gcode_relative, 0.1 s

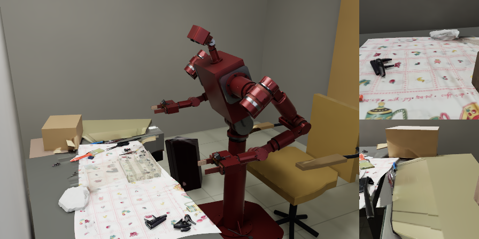R 385 -418 146, 100 0 -8, 0 -100 0, 74. L 377 421 148, 100 1 -7, 1 -100 -1, 74. Base. Camera 901 1694 869, -29 -89 -34, -95 31 0

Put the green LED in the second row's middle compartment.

M100 (base) 3.7 3.3 0.0
